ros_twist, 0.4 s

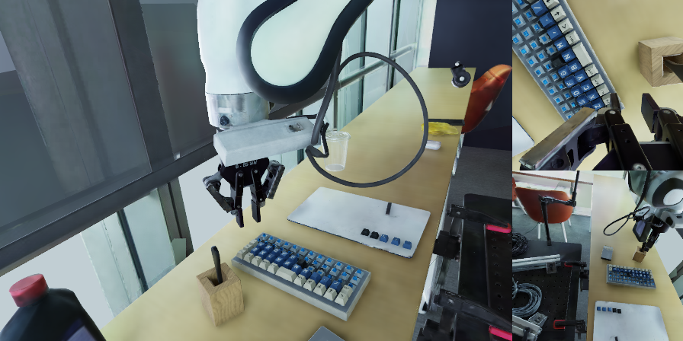R 645 209 162, 3 0 -100, 50 86 2, 28. Camera 352 557 450, 56 -72 -41, -81 -57 -9

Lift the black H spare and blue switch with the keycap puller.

twist: {linear: {x: 0.025, y: 0.075, z: 0.000}, angular: {x: 0.01, y: 0.00, z: 0.14}}
gripper: {position: 0.028}
